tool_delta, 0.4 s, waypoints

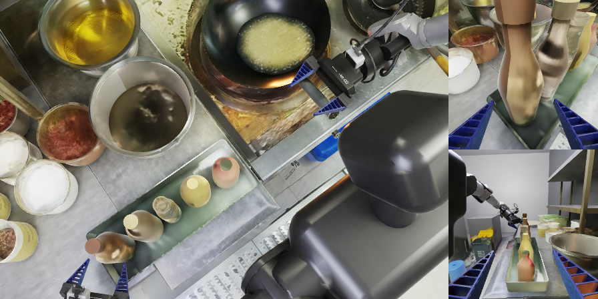R 194 884 369, -79 -18 -59, -60 0 80, 90. L -291 1007 -21, 14 42 90, 99 0 -15, 91. Camera 1165, 0 97 26, 100 0 0

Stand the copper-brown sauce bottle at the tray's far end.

R500500500500500500501 L500497465501499500501
